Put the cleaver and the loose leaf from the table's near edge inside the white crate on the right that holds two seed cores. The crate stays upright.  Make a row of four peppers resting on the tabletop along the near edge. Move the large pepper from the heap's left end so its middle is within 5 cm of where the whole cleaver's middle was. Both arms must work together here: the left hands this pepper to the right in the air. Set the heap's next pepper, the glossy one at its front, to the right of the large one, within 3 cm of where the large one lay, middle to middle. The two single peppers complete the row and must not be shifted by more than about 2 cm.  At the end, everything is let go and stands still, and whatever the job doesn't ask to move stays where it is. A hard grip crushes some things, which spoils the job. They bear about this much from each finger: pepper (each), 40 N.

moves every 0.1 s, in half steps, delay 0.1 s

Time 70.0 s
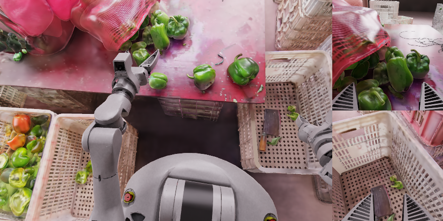C571 R603703293528581552589499454049e556648180 L450668359510545589599497490108e424647205

L479530485490490504500e518500501
hold
L502496502
L502496502
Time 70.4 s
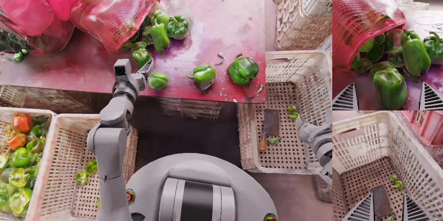C571 R603703293528581552589499454049e556648180 L445675356502551586600500498108e428648205

L502496502
L502496502
L502496502
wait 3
L501508508498500500500e500498510
L502528526494500501500e500494528
L501550546492500501500e500488549
L497556559492500501500e497484559
L495548556494500499500e497482555
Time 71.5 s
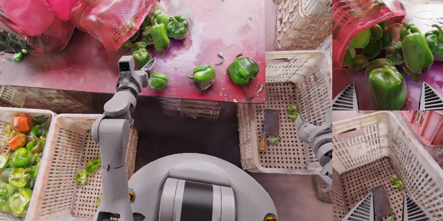C571 R603703293528581552589499454049e556648180 L446682361502555583600500497108e428646211

L496528539e498486539
L499508520e499492520
L499500508
L496500503
